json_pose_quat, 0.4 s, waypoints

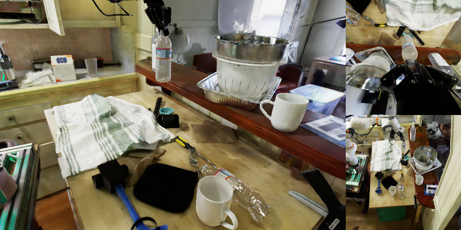R 614 176 392, 38 8 -92, -22 98 -1, 26. Camera 285 -588 467, 40 79 -46, 90 -43 4
{"arm": {"position": [0.614, 0.176, 0.392], "rotation": [0.194, -0.110, 0.975, 0.017], "gripper": 0.026}}

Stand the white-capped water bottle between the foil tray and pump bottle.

{"arm": {"position": [0.701, 0.230, 0.393], "rotation": [0.187, -0.152, 0.970, 0.031], "gripper": 0.000}}
